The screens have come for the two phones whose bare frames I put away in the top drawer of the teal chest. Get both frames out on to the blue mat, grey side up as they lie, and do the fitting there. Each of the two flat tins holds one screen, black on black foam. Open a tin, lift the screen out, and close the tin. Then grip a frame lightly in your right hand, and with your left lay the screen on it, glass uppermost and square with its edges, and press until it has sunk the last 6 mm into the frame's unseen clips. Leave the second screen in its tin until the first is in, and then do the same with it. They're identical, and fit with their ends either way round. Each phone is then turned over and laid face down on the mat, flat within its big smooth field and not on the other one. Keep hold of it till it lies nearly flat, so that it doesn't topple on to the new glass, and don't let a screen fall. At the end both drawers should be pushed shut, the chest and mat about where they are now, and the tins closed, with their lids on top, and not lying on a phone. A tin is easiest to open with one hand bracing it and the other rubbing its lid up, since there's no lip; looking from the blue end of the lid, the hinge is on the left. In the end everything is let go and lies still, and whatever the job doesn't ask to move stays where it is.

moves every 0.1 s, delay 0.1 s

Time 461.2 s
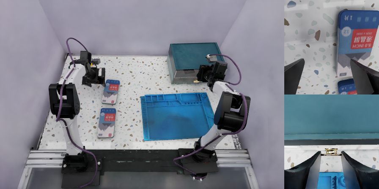C559 R592708413491552585600503509039 L428724400517593534599485493087

R500502498
R500502499
R500502499
R500502499
R500502499
R500502499
R500502499
R500502499
R500502499
R500502499
R500502499
R500502499
R500502499
R500502499
R500502499
R500502499
R500502499
R500502485499499500490
R500502470499498500490
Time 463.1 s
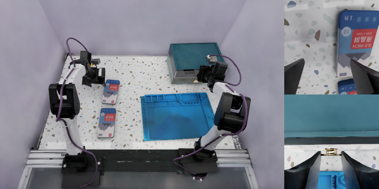C559 R592708412491552585600502509039 L428724400517593534599485493087

R500503457498498500490
R498504453497497500490
R498504453497497501490
R498505453497497501490
